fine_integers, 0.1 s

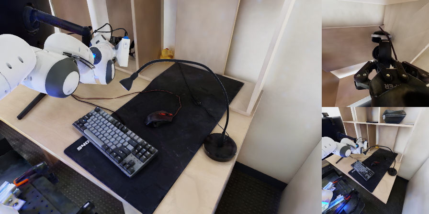R 859 373 97, 83 45 -33, -35 -4 -93, 43. Camera 88 -464 609, 62 44 -65, 58 -82 0
85865,37325,9675,-16146,11140,-6259,4258

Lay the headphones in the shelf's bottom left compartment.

87069,36805,9998,-15987,11339,-6338,263
